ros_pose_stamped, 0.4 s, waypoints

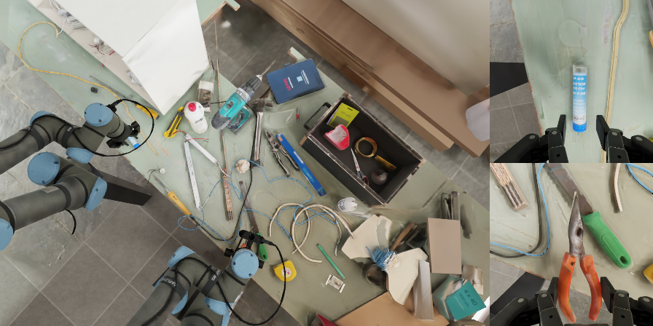R 239 -408 71, 0 0 -100, 40 -92 0, 57. L 263 232 48, 1 0 -100, 99 -16 1, 42. Camera 324 -338 1374, 13 12 -98, 68 -74 0
right_pose: {position: {x: 0.2391, y: -0.4083, z: 0.0710}, orientation: {x: 0.979, y: 0.205, z: 0.000, w: 0.001}}
right_gripper: {position: 0.0568}
left_pose: {position: {x: 0.2634, y: 0.2319, z: 0.0480}, orientation: {x: 0.761, y: 0.649, z: 0.004, w: 0.004}}
left_gripper: {position: 0.0423}

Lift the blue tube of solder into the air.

right_pose: {position: {x: 0.3435, y: -0.4296, z: 0.1132}, orientation: {x: 0.999, y: 0.035, z: -0.008, w: 0.000}}
right_gripper: {position: 0.0171}
left_pose: {position: {x: 0.2630, y: 0.2317, z: 0.0165}, orientation: {x: 0.761, y: 0.649, z: 0.000, w: 0.003}}
left_gripper: {position: 0.0021}
